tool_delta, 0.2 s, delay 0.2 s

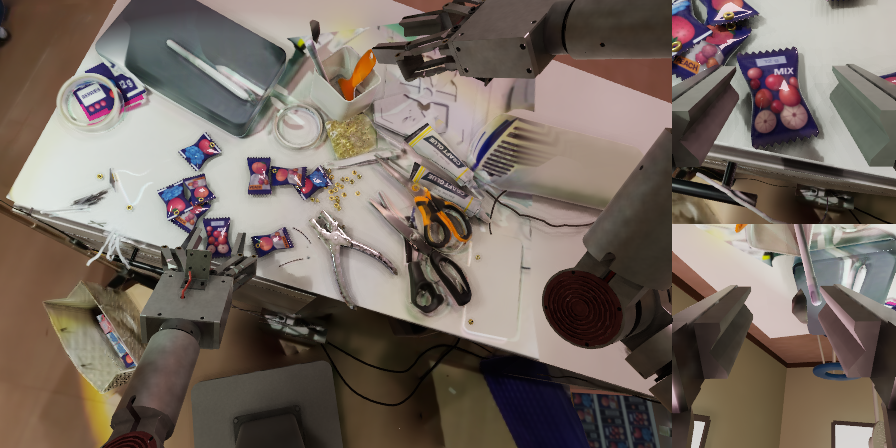R 141 405 345, -44 75 49, -65 11 -75, 39. L -77 614 137, 7 73 68, 100 -2 -8, 53. Camera 640, 15 95 26, 99 -16 0

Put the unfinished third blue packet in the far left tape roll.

R501503502499500500501 L502497503503501500501
